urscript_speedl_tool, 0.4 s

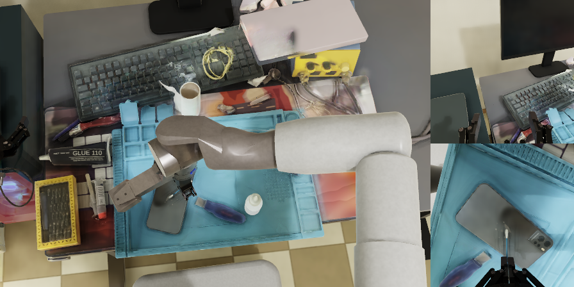R -72 1008 252, -3 100 -1, -46 0 89, 1. L -396 822 333, 16 27 95, 99 -2 -17, 70. Camera 1058, 0 94 33, 100 0 0

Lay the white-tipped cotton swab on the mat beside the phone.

speedl(in_tool([-0.005, 0.001, -0.013, 0.00, 0.01, 0.01]), a=5) # right
rq_move(255) # right
speedl(in_tool([0.000, 0.000, 0.000, 0.00, 0.00, 0.00]), a=5) # left
rq_move(0) # left
